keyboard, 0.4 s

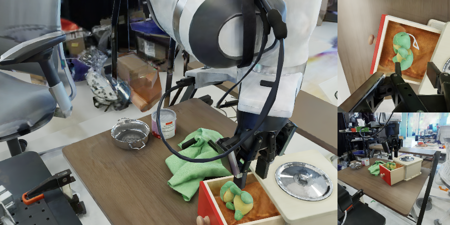R 136 395 418, -1 100 0, 88 1 48, 44. Camera 546, 0 54 84, 100 0 0

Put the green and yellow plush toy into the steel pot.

> a3 s1
